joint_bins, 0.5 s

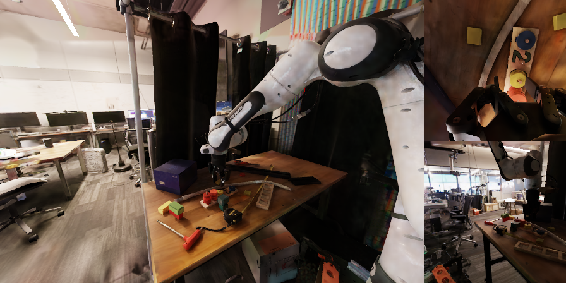R joints -4 18 5 -117 -2 137 -87, 601 0 70, 2 -1 -100, -100 4 -2, 50. Camera 135 471 457, 71 -66 -24, -69 -72 -3

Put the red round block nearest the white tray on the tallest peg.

100 146 119 156 131 118 90 154
